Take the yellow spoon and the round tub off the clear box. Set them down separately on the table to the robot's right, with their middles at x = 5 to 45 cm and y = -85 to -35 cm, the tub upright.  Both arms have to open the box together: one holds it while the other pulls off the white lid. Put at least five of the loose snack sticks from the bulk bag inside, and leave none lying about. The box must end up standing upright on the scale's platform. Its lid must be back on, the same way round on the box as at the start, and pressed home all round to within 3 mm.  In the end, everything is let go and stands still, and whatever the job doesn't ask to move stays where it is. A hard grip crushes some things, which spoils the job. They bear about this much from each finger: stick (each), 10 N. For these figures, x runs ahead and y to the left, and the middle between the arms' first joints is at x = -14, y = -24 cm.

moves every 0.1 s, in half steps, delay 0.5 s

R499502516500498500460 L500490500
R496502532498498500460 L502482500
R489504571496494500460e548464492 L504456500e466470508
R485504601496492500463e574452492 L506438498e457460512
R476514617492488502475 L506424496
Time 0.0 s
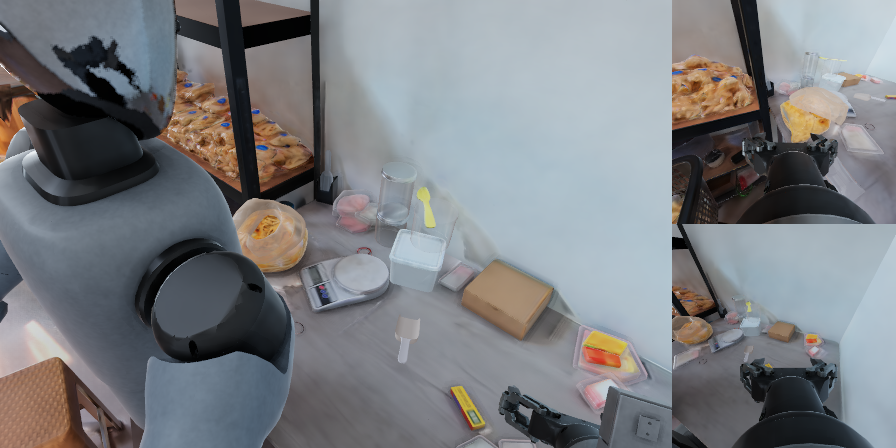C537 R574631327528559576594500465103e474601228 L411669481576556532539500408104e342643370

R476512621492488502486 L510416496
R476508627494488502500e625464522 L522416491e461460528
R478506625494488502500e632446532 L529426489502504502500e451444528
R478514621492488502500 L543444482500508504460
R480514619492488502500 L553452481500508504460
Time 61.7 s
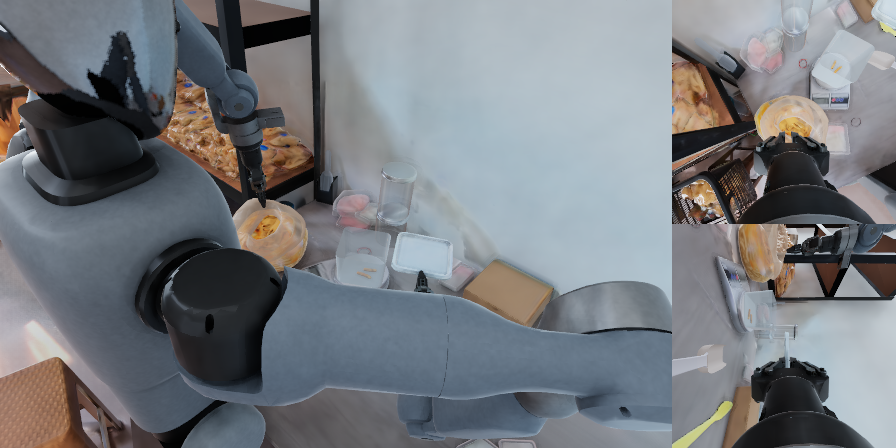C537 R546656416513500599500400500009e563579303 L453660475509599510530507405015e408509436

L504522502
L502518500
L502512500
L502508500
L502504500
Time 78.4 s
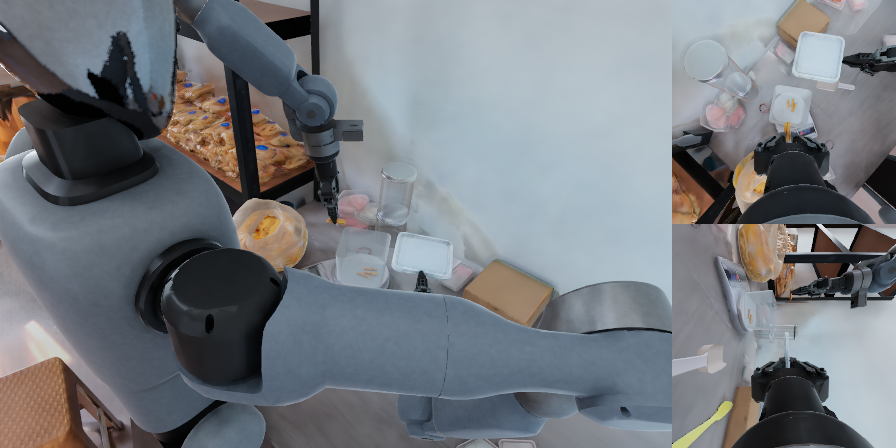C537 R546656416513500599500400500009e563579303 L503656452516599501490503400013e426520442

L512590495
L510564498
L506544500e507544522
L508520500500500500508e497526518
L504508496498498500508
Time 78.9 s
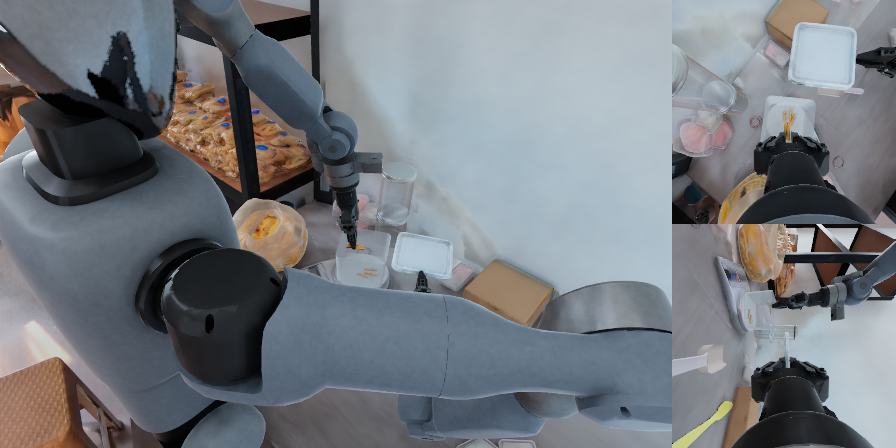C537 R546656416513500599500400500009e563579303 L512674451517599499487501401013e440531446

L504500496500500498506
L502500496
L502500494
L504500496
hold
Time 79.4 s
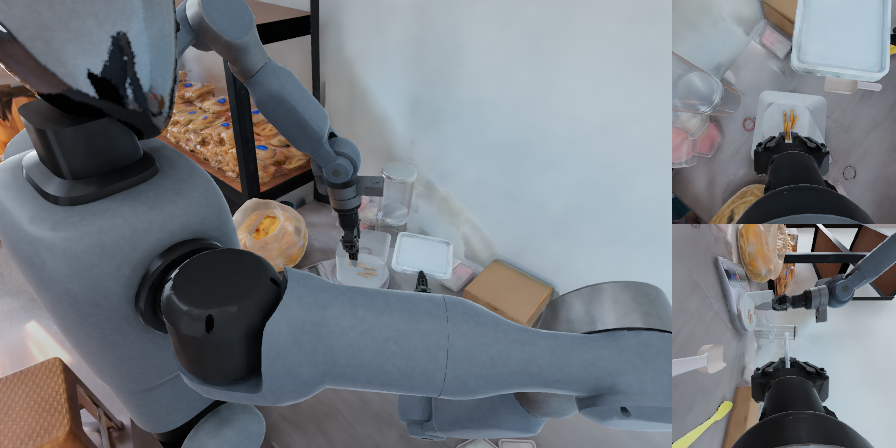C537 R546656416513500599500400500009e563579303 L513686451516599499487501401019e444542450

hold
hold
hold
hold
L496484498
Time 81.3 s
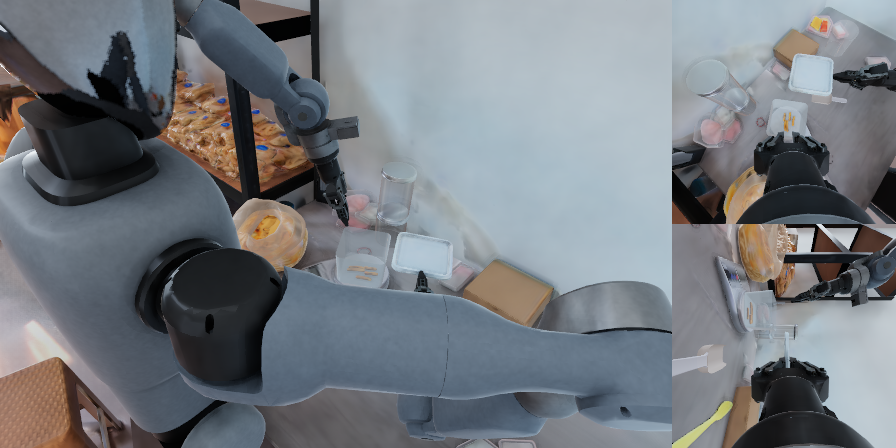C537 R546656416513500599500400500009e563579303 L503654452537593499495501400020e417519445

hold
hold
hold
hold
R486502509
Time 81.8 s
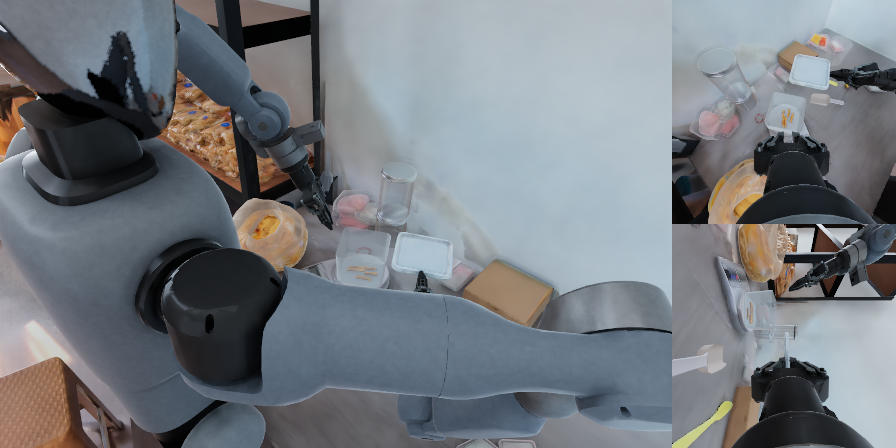C537 R546656416513500599500400500009e563580304 L497656450544590498497499400020e404520449

R475504517
R444508535500496500491
R424510548
R413512554
R413512554502498500491
R422514548
R432516541
R446518533
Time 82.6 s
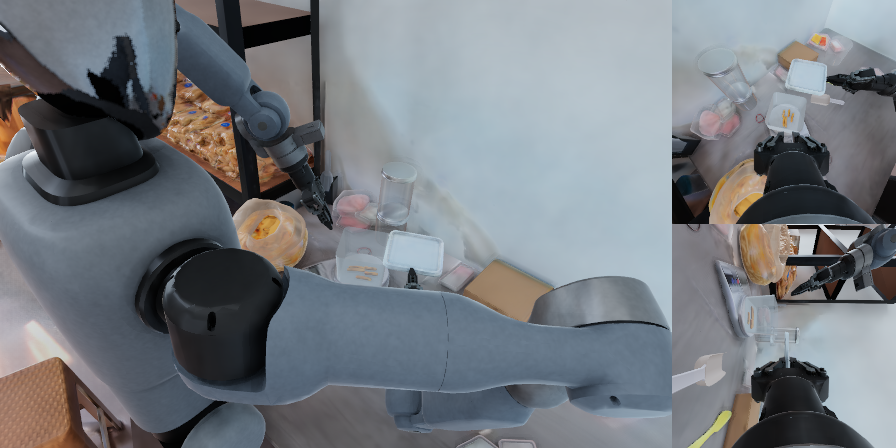C537 R537658422512501599499400501009e562584310 L497655450544590498497499400020e404520449

R453518530
R469514522e488516545
R479510515e492504540
R488504507
R498502502
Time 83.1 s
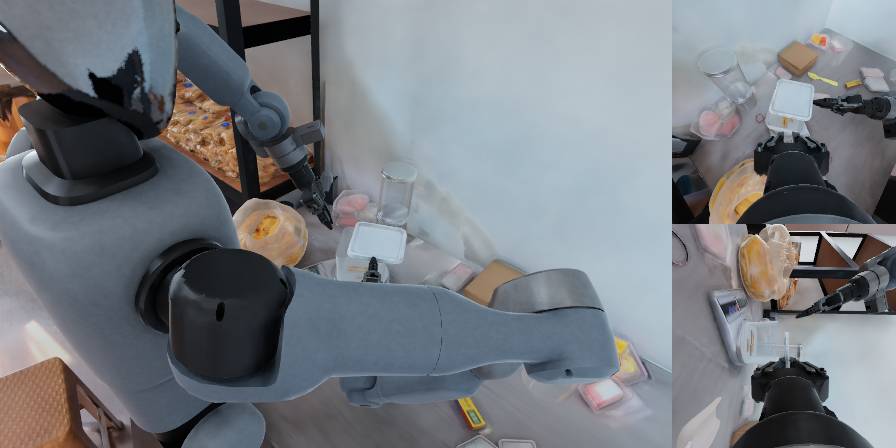C537 R519662433511500599499400500009e561594324 L497655450544590498497499400020e404520449

hold
hold
hold
hold
hold
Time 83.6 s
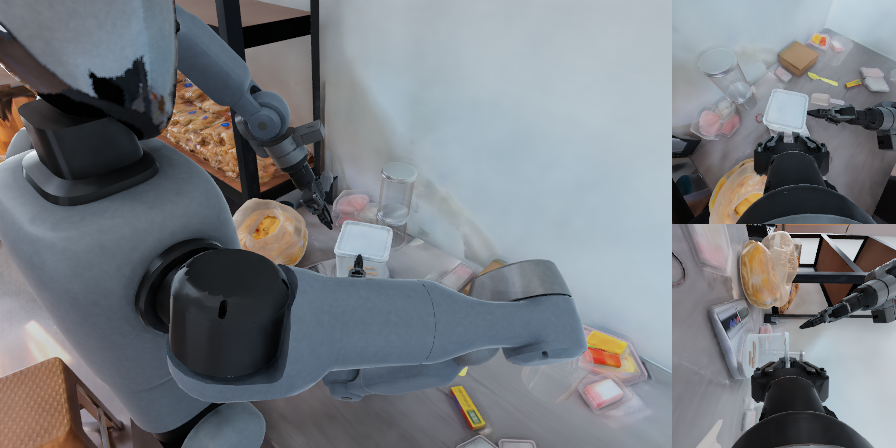C537 R514664436511500599499400500009e559598332 L497655450544590498497499400020e404520449

hold
R500502500
R500504500500498500491e497494516
R498506500e497494520
R498506502
R500508502
R500510500
R500510500
R500512500
R500514500
R500514498
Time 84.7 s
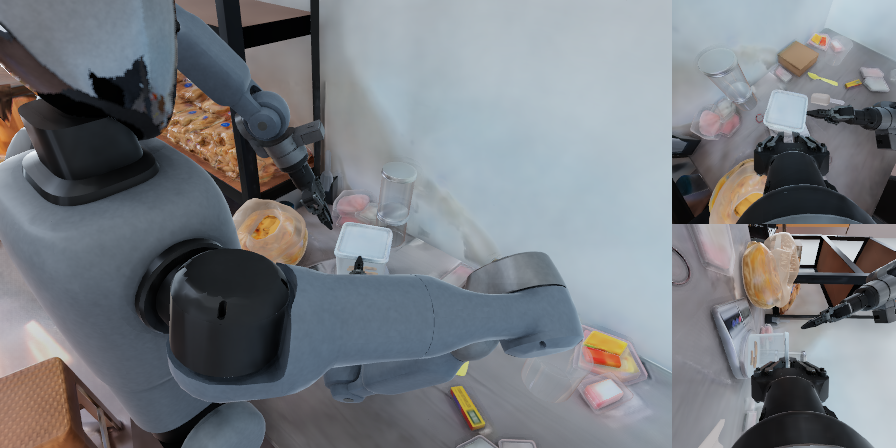C537 R515665436510500599499400500009e558597334 L497655450544590498497499400020e404520449

R500514498
R500510498e496500510
R500508498e496498510
R498506498
R500504498
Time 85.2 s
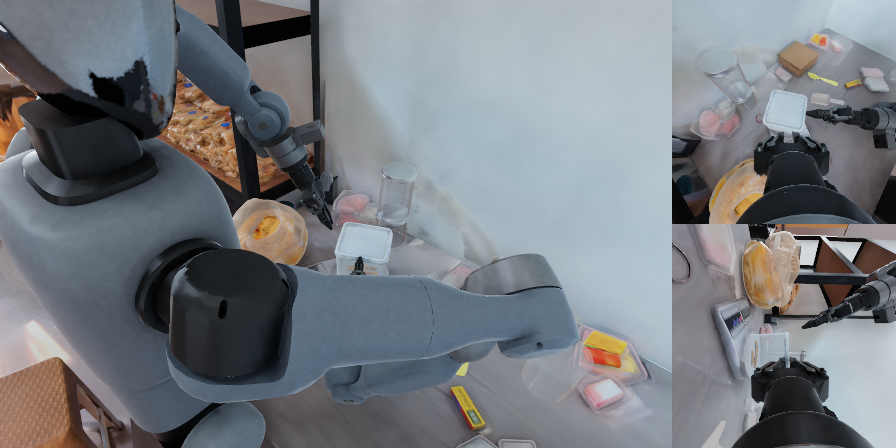C537 R515666437510498599499400498009e558598334 L497655450544590498497499400020e404520449

R500504498
hold
hold
hold
L508502500500500500480
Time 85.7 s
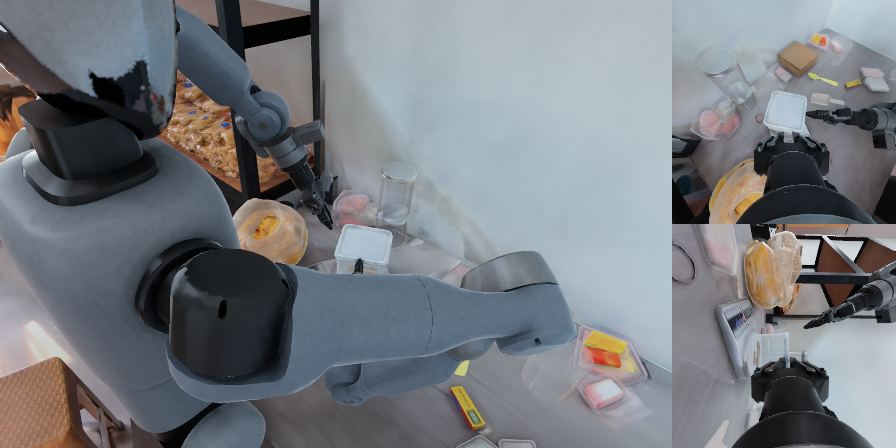C537 R515667437510499599499400499009e558598335 L497655450544590498497499400020e405520449

L516506499500500500480
L534514496500502502488
L550522496500502506500
L562524497502502506500
L566526499502504504500
L560526499500504504500
L556526499500502506500
L540520498
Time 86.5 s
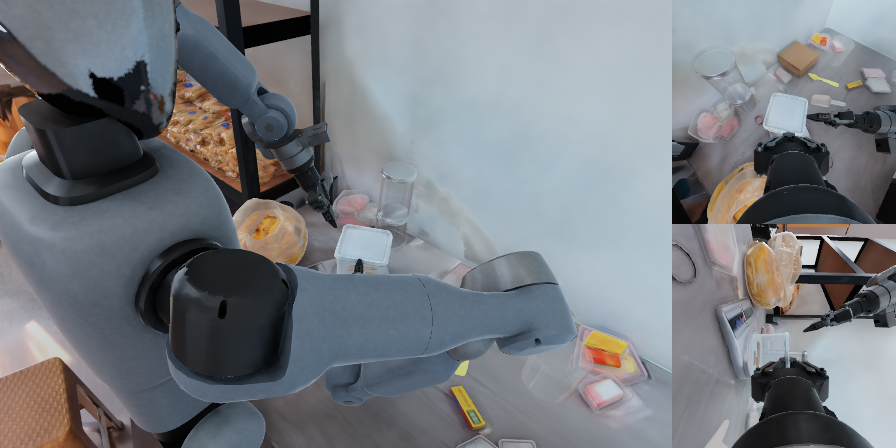C537 R515667437510499599499400499009e558598335 L503658450542591498497499400000e411522449

L524518497e517526513
L508518498e503524518
L504516496
L504514498
L504514498
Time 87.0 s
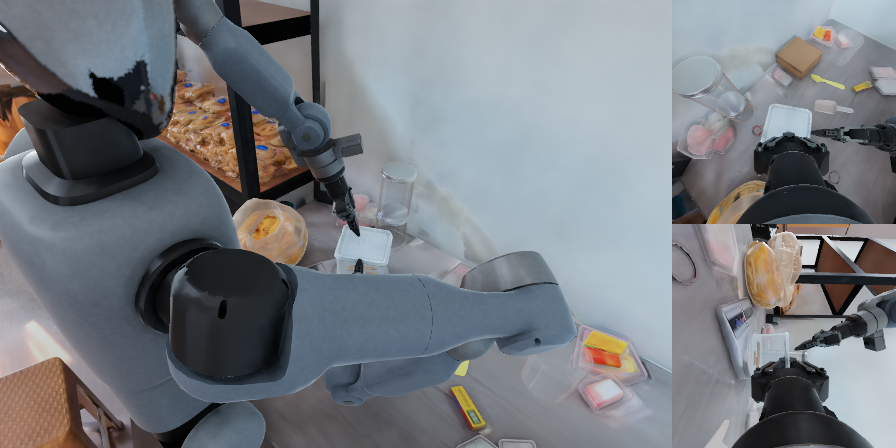C537 R515667437510499599499400499009e558598335 L516663450538592498494500400000e426527449

L502510498
L502508496
L502504498
L502504498e498508506
L500504496e498508506
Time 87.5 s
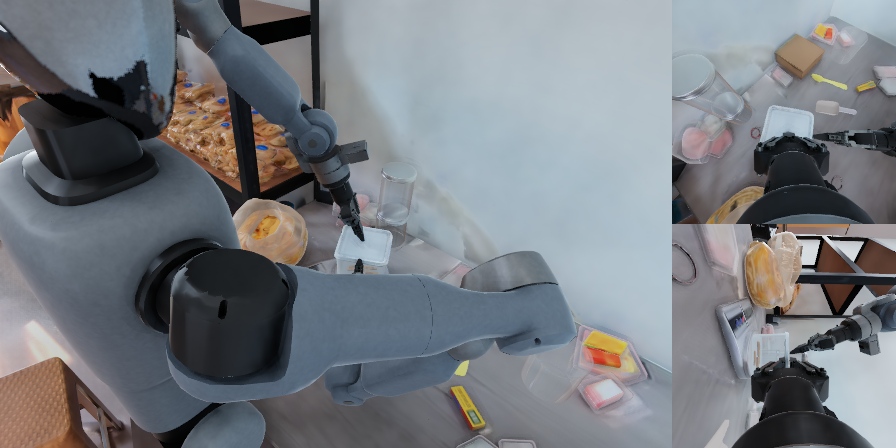C537 R515667437510499599499400499009e558598335 L517667450538592498495500400000e428530451

L500504496
L498504496
L498504496
L498504496
L498502496
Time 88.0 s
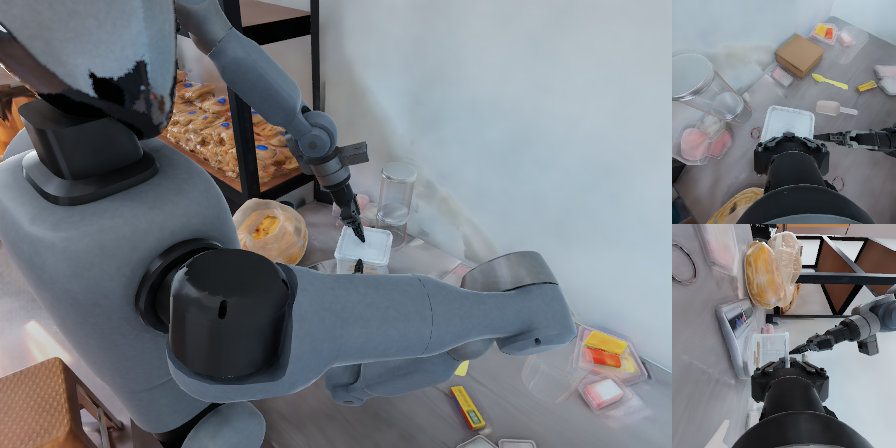C537 R515667437510499599499400499009e558598335 L518667450539592498495500400000e428531452

L498502496
L498504498
L498504498
L498502496
L498502496
R498500500500500498517 L498502498
R498500500500500498517 L498502498
R498500500500500500514 L498502496
R500492502 L498502496
R500490504 L498502498
R500490504 L498502498
R500494502 L498502498
R500496502 L498502498
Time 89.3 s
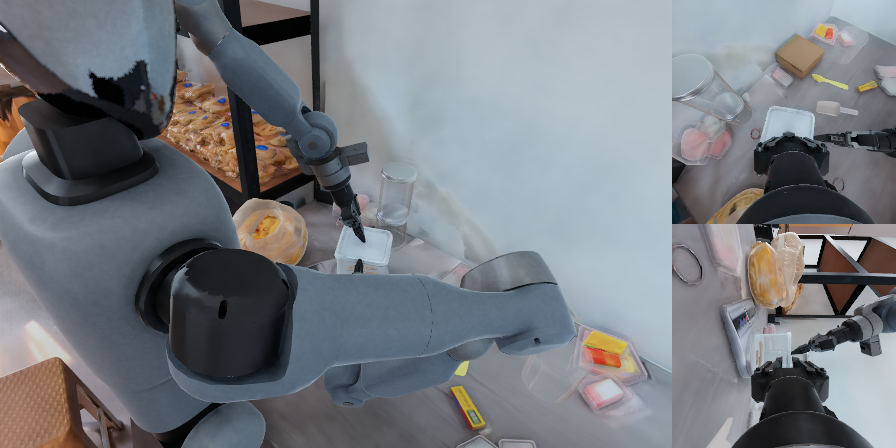C537 R515669436510501599498400501024e557599336 L518667450539592498495500400000e428531452

L498502498
R500498498 L498502496
R500500494 L498502496
R497500478
R492502464
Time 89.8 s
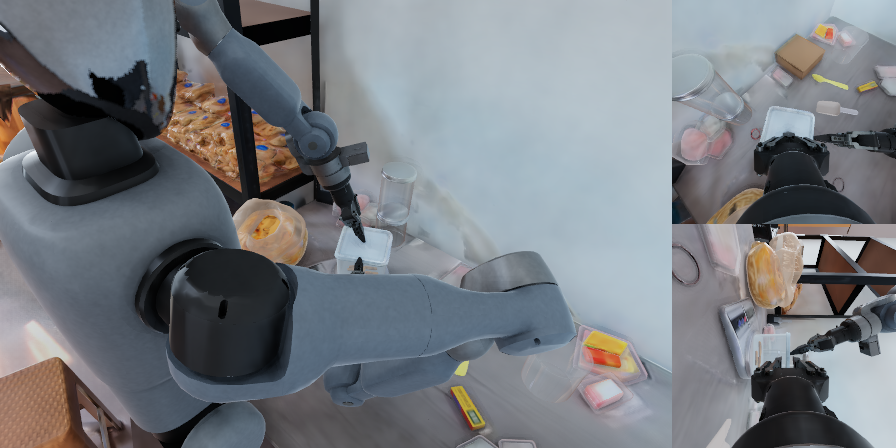C537 R514668436510500599499400500024e558599335 L518667450539592498495500400000e428531452

R495498448
R499490440
R507480438 L498490498
R511472439 L498476498
R510476455e511480441 L488452499
R507486470e507492448 L486428507
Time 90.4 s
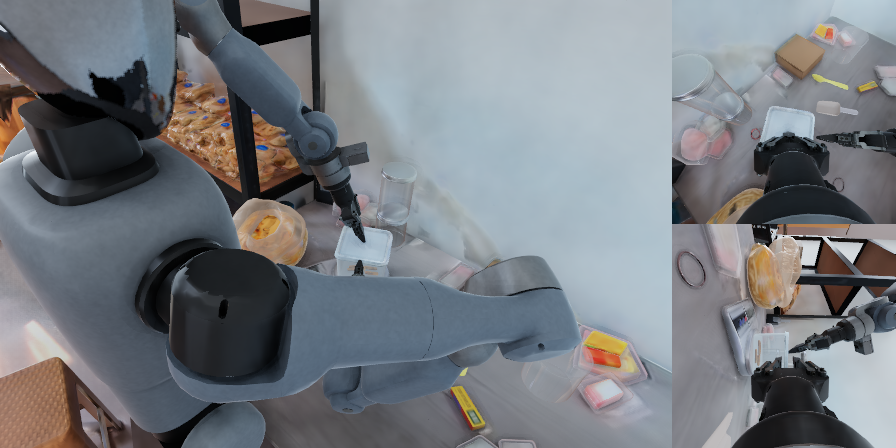C537 R514667430510499599498400499024e559598331 L518667450539592498495500400000e427531452

R503494486 L464414508
R498500496 L444412509
L450434508
L468454506e468456463
Re499506486 L486476503e495468470
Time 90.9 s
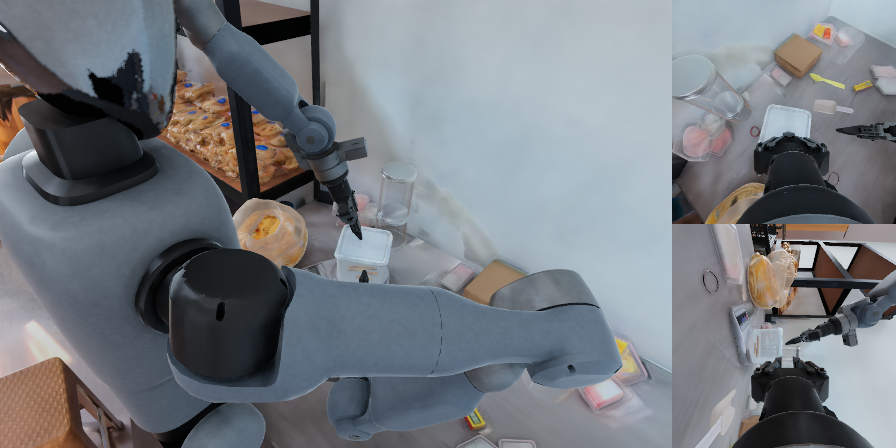C537 R517661418510499599498400499024e561593321 L515661449537593497494499400000e422527450

Re499506486 L498486508
L502494506
L502494506
L504492504
L504492504
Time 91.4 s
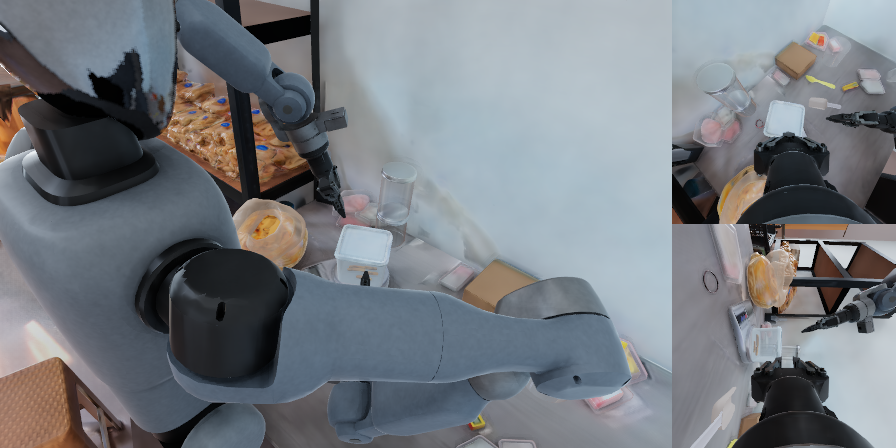C537 R516661418510499600498400499024e562593318 L505647450538593497494499400000e410518446

L504494504
L502496502
hold
hold
hold
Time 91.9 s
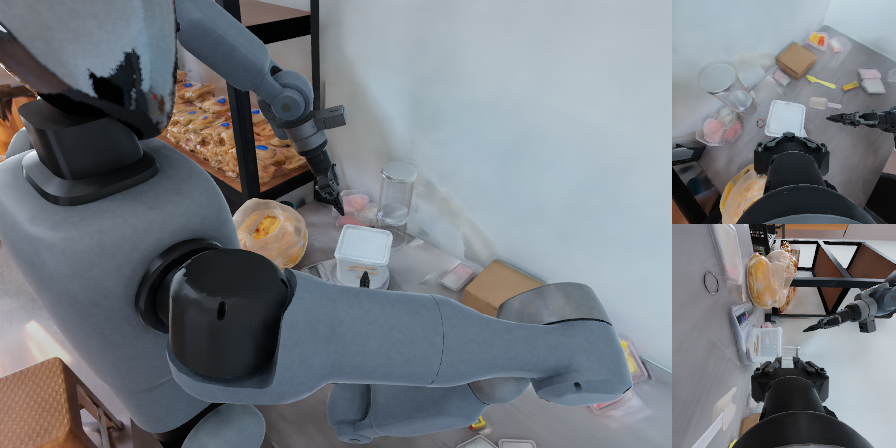C537 R517661417510500599498400500024e562594317 L504647450538592498494500400000e410517445

hold
L500500502500500500540
L500500502500500500540
L500500500500500500533
L500500500500500500514
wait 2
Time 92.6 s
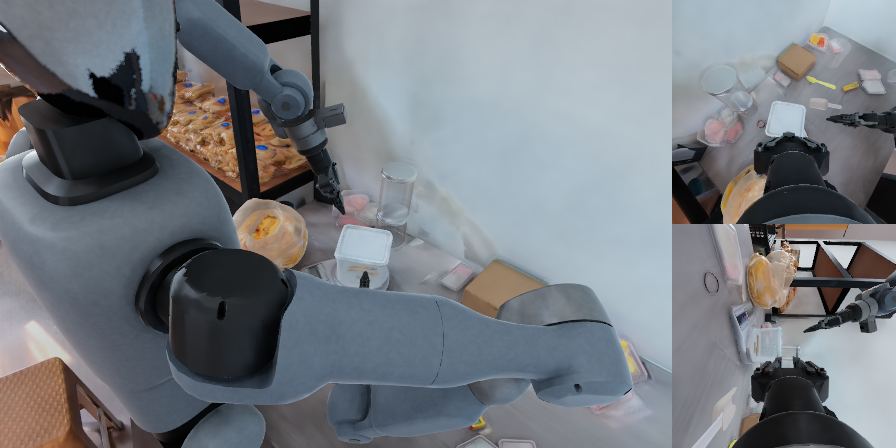C537 R517661417510500599498400500024e562594317 L505647450538592498494500400007e410516444

hold
hold
hold
hold
hold
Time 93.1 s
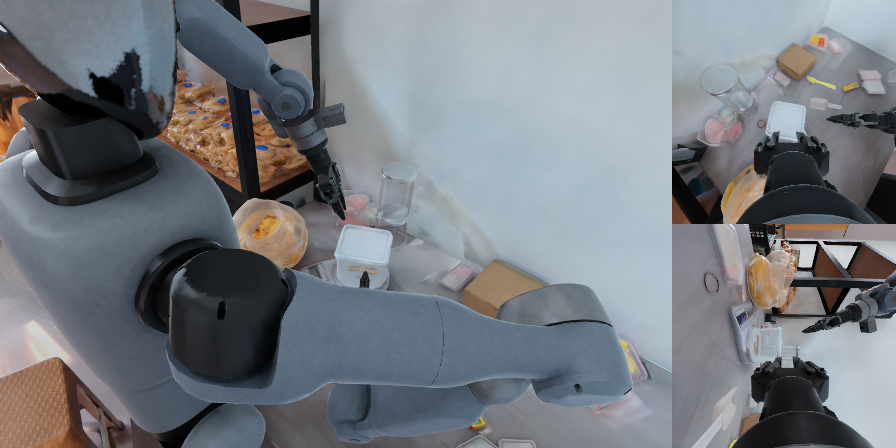C537 R517661417510500599498400500024e562594317 L505647450538592498494500400040e410516444

hold
hold
hold
hold
hold
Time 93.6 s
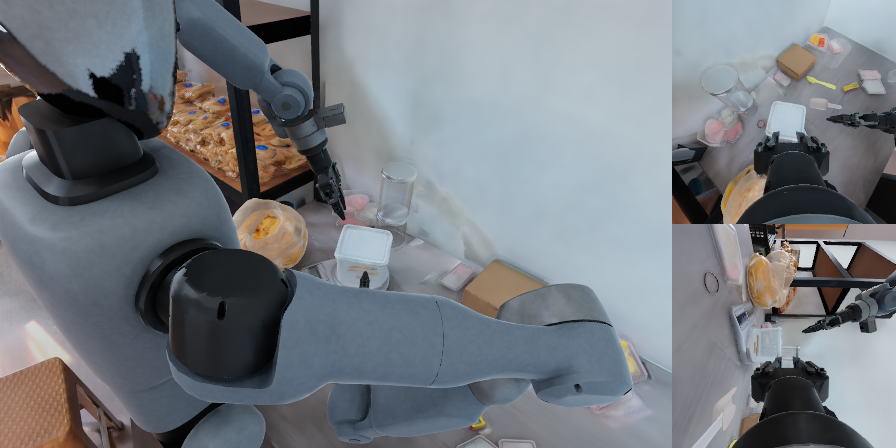C537 R517661417510500599498400500024e562594317 L505647450538592498494500400040e410516444

hold
hold
hold
hold
hold
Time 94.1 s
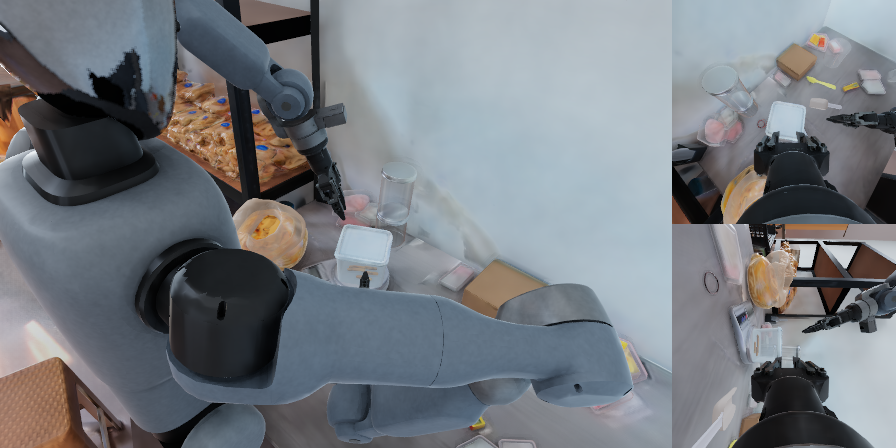C537 R517661417510500599498400500024e562594317 L505647450538592498494500400040e410516444

done
